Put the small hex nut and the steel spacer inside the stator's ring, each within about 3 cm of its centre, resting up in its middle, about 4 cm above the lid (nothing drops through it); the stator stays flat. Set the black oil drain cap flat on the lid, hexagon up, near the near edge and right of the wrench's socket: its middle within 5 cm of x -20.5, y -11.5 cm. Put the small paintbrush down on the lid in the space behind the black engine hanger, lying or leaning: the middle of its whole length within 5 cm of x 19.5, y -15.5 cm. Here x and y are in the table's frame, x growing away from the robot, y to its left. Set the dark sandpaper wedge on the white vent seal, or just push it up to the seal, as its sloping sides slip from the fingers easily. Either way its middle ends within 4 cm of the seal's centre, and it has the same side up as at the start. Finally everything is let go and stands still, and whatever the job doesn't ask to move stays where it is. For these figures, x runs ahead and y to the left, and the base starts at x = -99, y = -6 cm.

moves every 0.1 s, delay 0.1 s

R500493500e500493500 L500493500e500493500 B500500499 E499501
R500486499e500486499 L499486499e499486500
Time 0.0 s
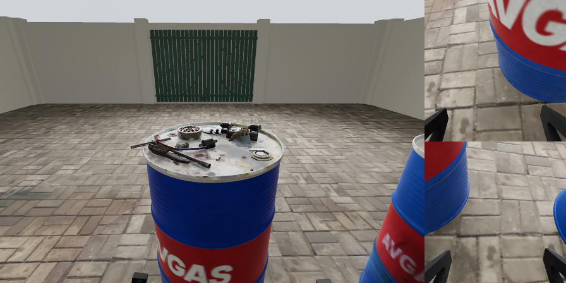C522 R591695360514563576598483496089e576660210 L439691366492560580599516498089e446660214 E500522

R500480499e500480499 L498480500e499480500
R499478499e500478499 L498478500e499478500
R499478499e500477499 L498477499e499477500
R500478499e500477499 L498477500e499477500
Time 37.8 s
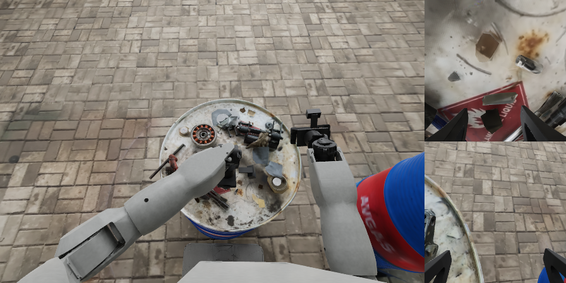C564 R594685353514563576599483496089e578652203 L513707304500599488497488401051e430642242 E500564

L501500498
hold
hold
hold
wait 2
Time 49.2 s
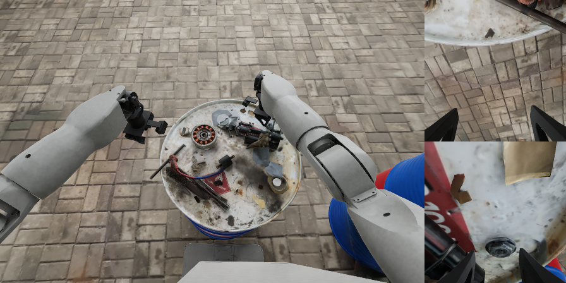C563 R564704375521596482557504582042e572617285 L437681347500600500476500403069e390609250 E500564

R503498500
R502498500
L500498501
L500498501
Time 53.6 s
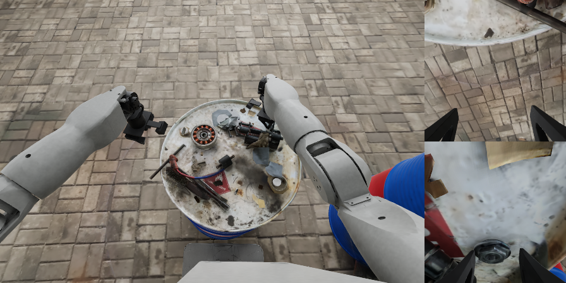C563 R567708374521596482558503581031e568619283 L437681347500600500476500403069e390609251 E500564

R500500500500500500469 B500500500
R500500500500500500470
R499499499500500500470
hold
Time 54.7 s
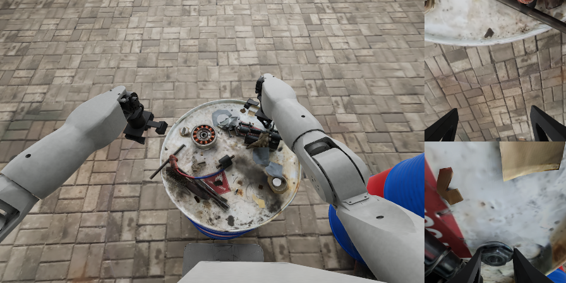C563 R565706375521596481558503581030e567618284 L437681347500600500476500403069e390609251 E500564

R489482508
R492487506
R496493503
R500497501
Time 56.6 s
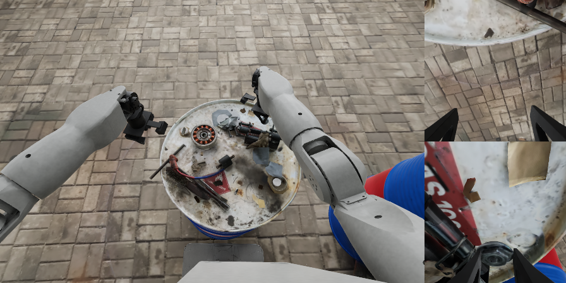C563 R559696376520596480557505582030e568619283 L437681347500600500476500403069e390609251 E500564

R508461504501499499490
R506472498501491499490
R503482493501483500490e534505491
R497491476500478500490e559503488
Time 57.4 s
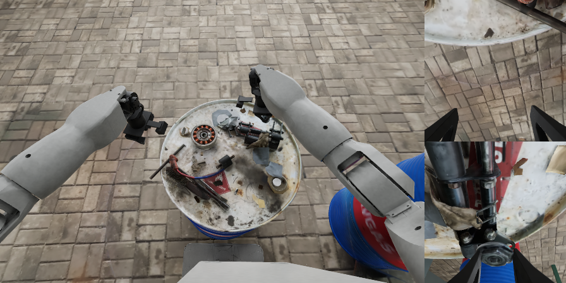C563 R556681363526596495516501599030e596623274 L437681347500600500476500403069e390609251 E500564

R493508445499476499490
R492507451499479499490
R492503455500479500490
R492502455500479500490e532495482
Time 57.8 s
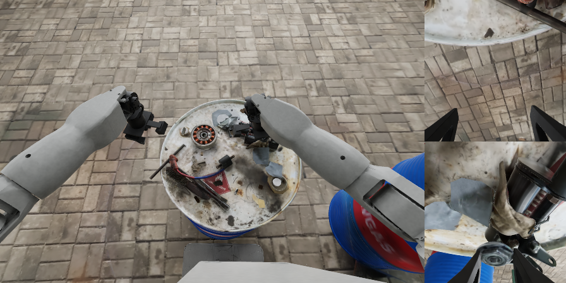C563 R551685342527596502482503598030e610627262 L437681347500600500476500403069e390609251 E500564

R493503453500480500490e533491485
R495502454500481499490
R493500457501481500490
R490502453500482500490
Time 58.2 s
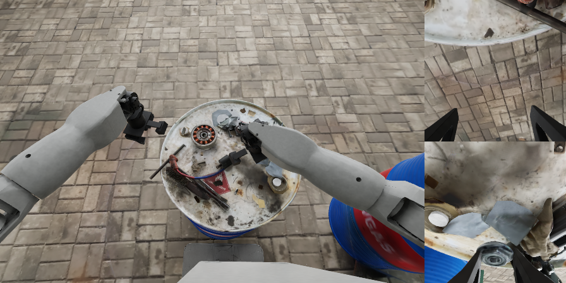C563 R546686325525596510455502589030e620626256 L437681347500600500476500403069e390609251 E500564

R489505448499483500490e522490491
R489505447499484500490e521488494
R492501452500486500490
R491499457502489500490
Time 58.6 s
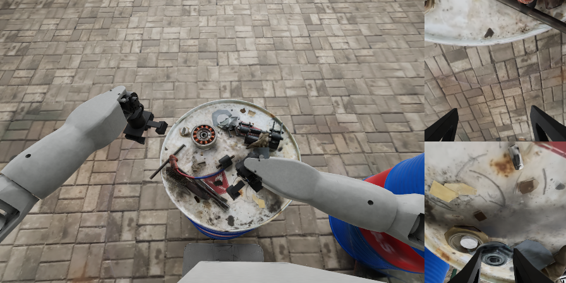C563 R541689303523596515435504576030e626625251 L437681347500600500476500403069e390609251 E500564

R489506448501490500490
R490519443499493500490e505501487
R492525448498496500490e502503488
R500525473499500500490
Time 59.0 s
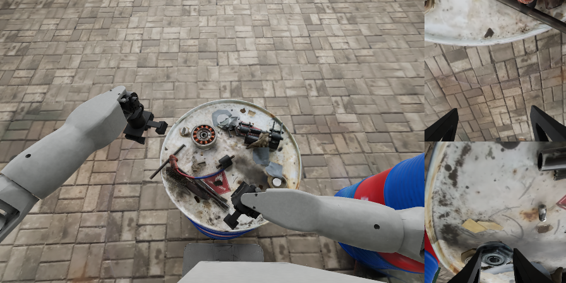C563 R536696281521596517427504568030e628626246 L437681347500600500476500403069e390609251 E500564

R502524492501503500490
R505522498500503499490
R503518500500502500490
R502513500
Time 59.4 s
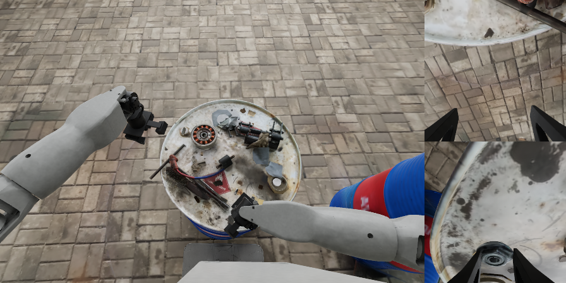C563 R538704280521596518429503570030e628628243 L437681347500600500476500403069e390609251 E500564

R502510500
R501504500500501500520
R500500500500500500520
R500499500500500500518
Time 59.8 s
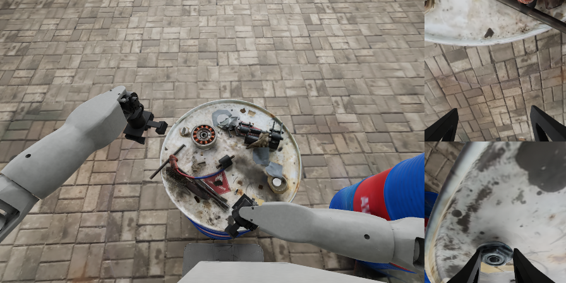C563 R538707280522596518430503571046e627628241 L437681347500600500476500403069e390609251 E500564

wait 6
R500498500
R500498500
hold
hold
hold
hold
R496486500498498501500
R492473500497496503500
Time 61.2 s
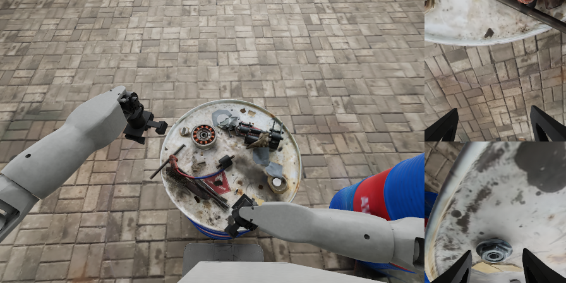C563 R538707279521596516429504570049e628628243 L437681347500600500476500403069e390609251 E500564

R484470515494489507490
R481475532492483510490
R482486543491483509491
R483493544490483508500
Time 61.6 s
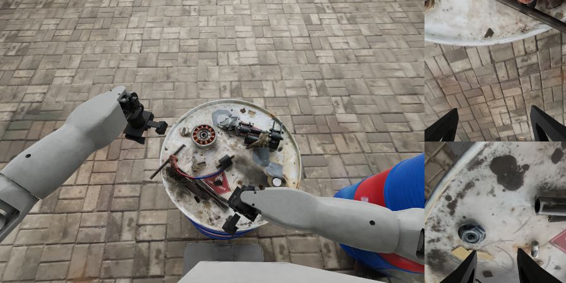C563 R530697287506600506416502554037e627625248 L437681347500600500476500403069e390609251 E500564

R485504534493489505500e486493526
R487510525497494503500e485497518
R494514512499497501500
R498516501
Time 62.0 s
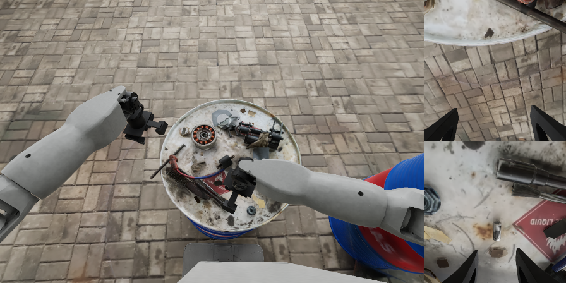C563 R525700299500600501410499544036e623624256 L437681347500600500476500403069e390609251 E500564

R500510497
R501504497
hold
hold
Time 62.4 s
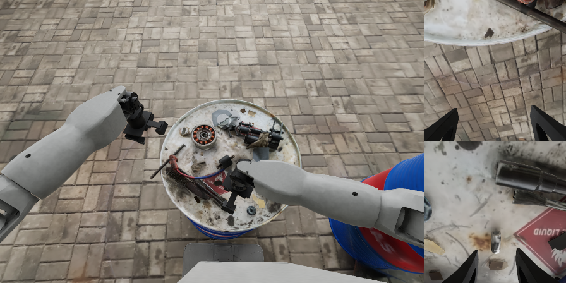C563 R525704298500600500410500544036e622625255 L437681347500600500476500403069e390609251 E500564

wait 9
R500502500500502500500
R501506500500503499500
R502509499
R501508498500502500500
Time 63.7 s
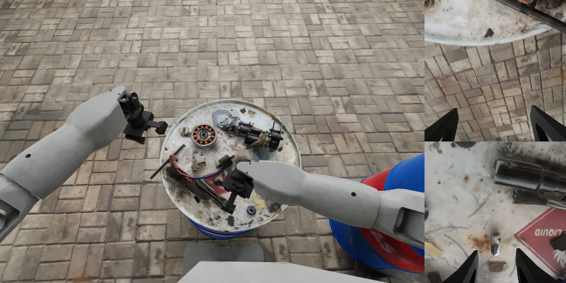C563 R526706299501600500411500546036e621625255 L437681347500600500476500403069e390609251 E500564

R500506499
R501506498
R500505499
R500504499
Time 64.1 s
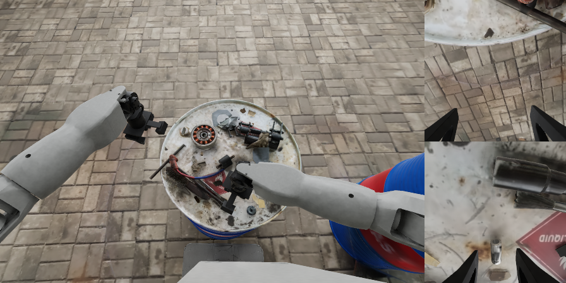C563 R526708299500600501412500547036e621626254 L437681347500600500476500403069e390609251 E500564

R500503499
R500502498
R500500498499500500463
R500500498499500500463
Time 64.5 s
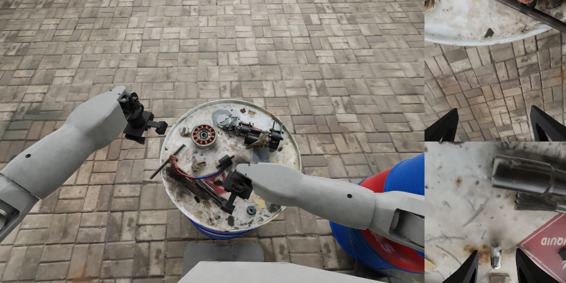C563 R526709299500600501412500547021e621626254 L437681347500600500476500403069e390609251 E500564

R500499499500500500478
hold
R500496499499500500491
R500493499499500500491
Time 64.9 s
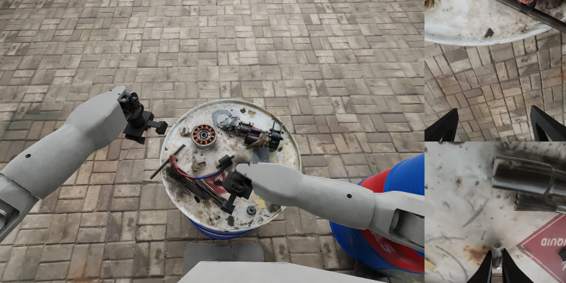C563 R526709299500600500412500547009e621626254 L437681347500600500476500403069e390609251 E500564

R501488500500500500491
R501483501
R501487501
R502493504
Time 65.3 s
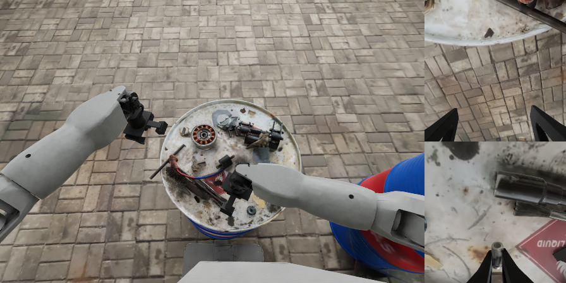C563 R525706297500600499411500546009e621626254 L437681347500600500476500403069e390609251 E500564

R502496504
R502497503
R502497503
R502497503
R502497503
R501497502
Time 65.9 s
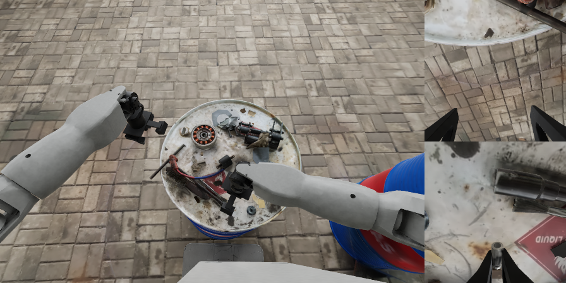C563 R525706297500600500411500546009e621626255 L437681347500600500476500403069e390609251 E500564

R500497500
hold
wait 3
R499488502495502502491
R497477503490503505491
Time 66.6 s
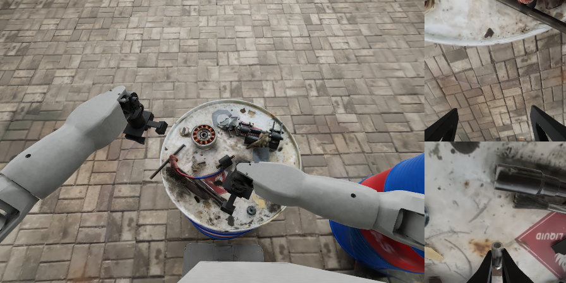C563 R525705297499600496412501548009e621625255 L437681347500600500476500403069e390609251 E500564

R489463520491508506491
R483456531493512505491
R473458541497516504491
R467463544500519503491
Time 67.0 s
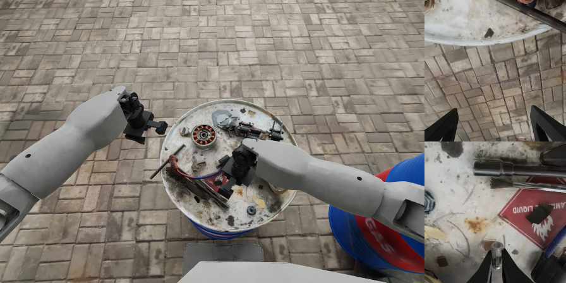C563 R521689308491599486422501562009e618624260 L437681347500600500476500403069e390609251 E500564

R465470544501520501491
R465473543501521499491e465493530
R465474545502521498491e464488534
R466470548503521497491
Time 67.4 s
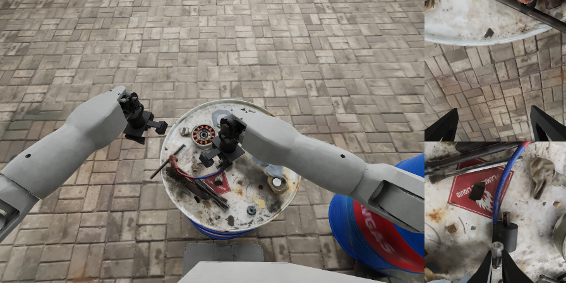C563 R509680325489599491445502583009e605622271 L437681347500600500476500403069e390609251 E500564

R466469550504520496491
R465470550504519496491
R464476547503516496491
R464480546502513495491e451474532
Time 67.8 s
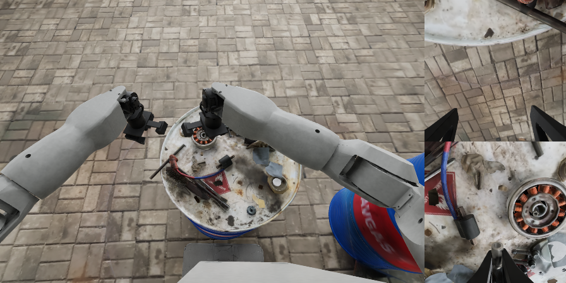C563 R498671345494600497471501596009e589617283 L437681347500600500476500403069e390609251 E500564

R471493537502508495491e456477525
R476502532503504496491
R486505515
R494504502
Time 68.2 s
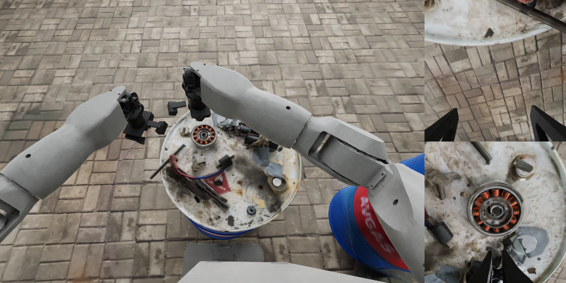C563 R489670358499600501480499598009e576611290 L437681347500600500476500403069e390609251 E500564

R500501498
hold
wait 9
L476498491
R500498500 L452498481
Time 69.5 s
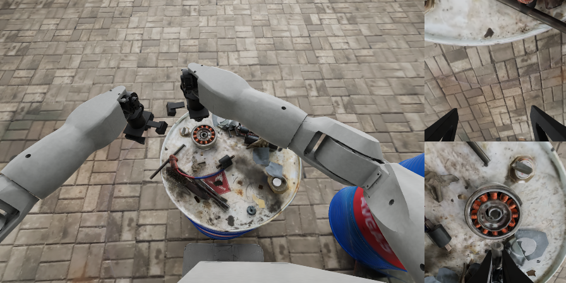C563 R489670358499600500479500598009e574612290 L436681346501600501475501403069e387607248 E500564

R500513500 L438500475
R499529500 L439501476
R499543498 L468501485
R497548494498500499491 L491500493
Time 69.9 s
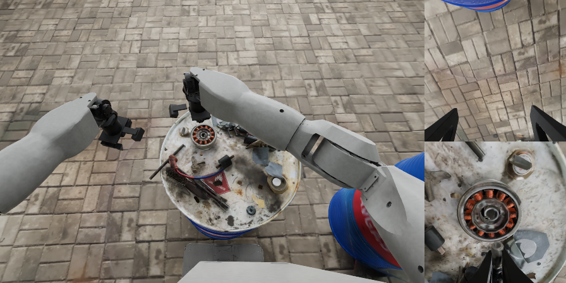C563 R491680359500600501479499598009e572614288 L414681339499600500477500403069e379601241 E500564

R495539495 L503499499
R494529496 L504499500
R495519497 L503499500
R495514498 L502499500
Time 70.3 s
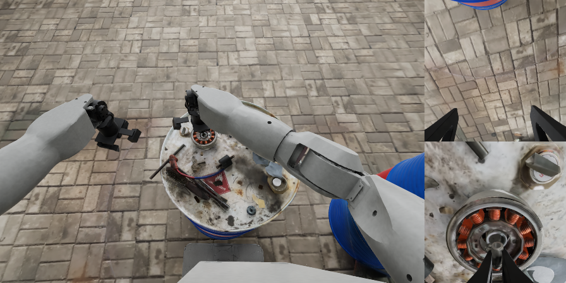C563 R490695357501600500479500598009e566618284 L415681339499600500477500403069e379600240 E500564

R496510499 L502499500
R497507500
R497503499499500500514
R497499499500500500514
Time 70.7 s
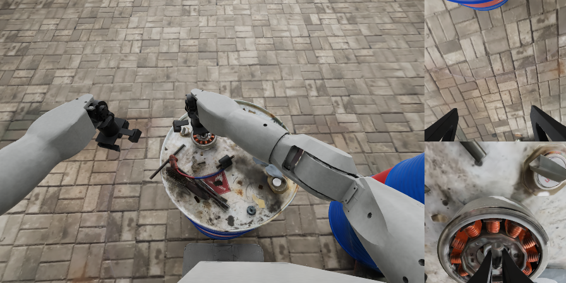C563 R490699358501600500479501598010e564619283 L415681339499600500477500403069e379600240 E500564

R496497500500500501512
R497497500
R497497500
R497497500
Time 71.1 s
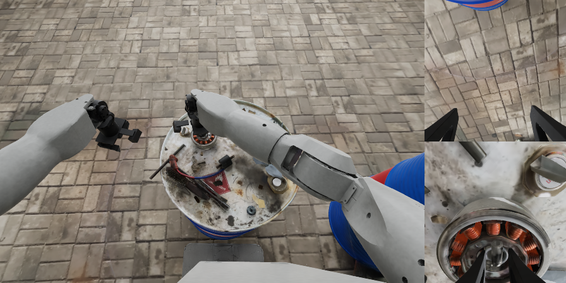C563 R490699358501600500479501598021e564619283 L415681339499600500476500403069e379600240 E500564

R498497500
R499497500
R500498500
hold
L500498500
hold
hold
R500498500
R500498500
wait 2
R499498500
R500487499
R501475499500499500500
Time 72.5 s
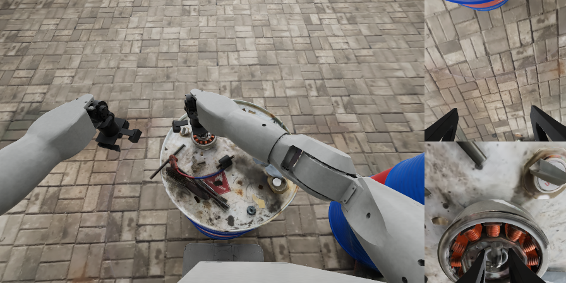C563 R489697357500600499479501598021e565618283 L415681339500600500476500403069e379600240 E500564

R504476489501489499500
R509483482502481498500
R512493472502471498500
R513499467502464498500
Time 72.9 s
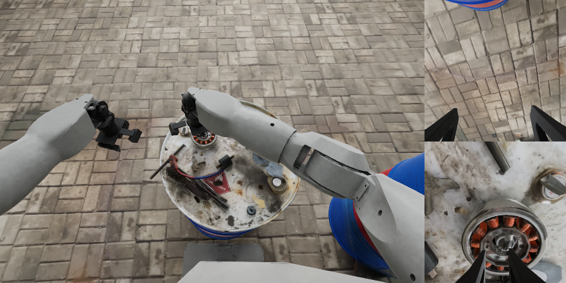C563 R489690349500600501454499589021e574618284 L415681339500600500476500403069e379600240 E500564

R514500469503460498500
R513499473503460499500
R511497478504460500500
R510497478504459500500
